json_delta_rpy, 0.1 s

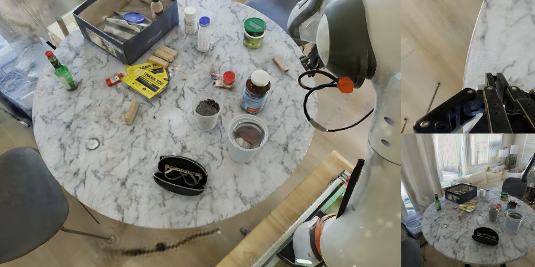R 388 -430 59, -3 0 -100, 52 86 -2, 10. Camera 163 288 844, 34 -29 -89, -65 -76 0

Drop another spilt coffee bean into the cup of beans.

{"arm": {"position": {"x": 5.5, "y": 13.8, "z": 16.5}, "rotation": {"roll": 0.2, "pitch": 0.0, "yaw": -1.4}, "grip": 0.00}}
